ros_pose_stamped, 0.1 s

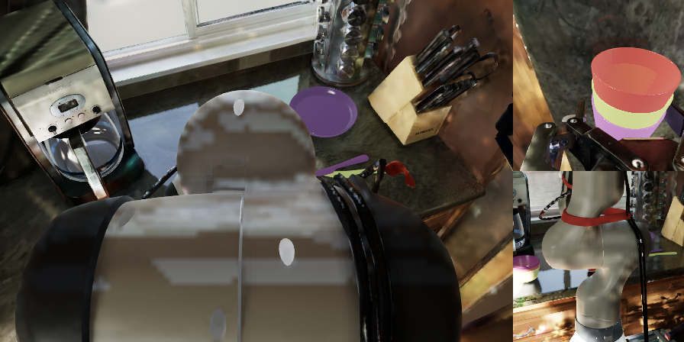R 404 -170 236, -2 -22 -98, 100 -8 0, 88. Camera -6 -8 1007, 56 -20 -80, -33 -94 0
pose: {position: {x: 0.4045, y: -0.1702, z: 0.2358}, orientation: {x: 0.730, y: 0.674, z: -0.082, w: 0.074}}
gripper: {position: 0.0878}

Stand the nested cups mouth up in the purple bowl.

pose: {position: {x: 0.4061, y: -0.1711, z: 0.2351}, orientation: {x: 0.731, y: 0.673, z: -0.083, w: 0.074}}
